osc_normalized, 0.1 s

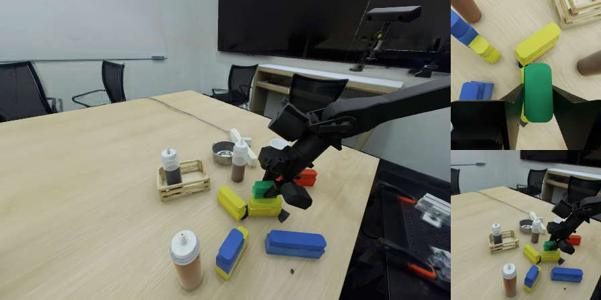R 417 320 91, 24 39 -89, 85 -52 0, 27. Camera 256 591 421, 65 -50 -57, -59 -81 4

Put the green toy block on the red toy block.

[0.005, -0.012, 0.000, 0.000, 0.000, 0.000, 1.00]
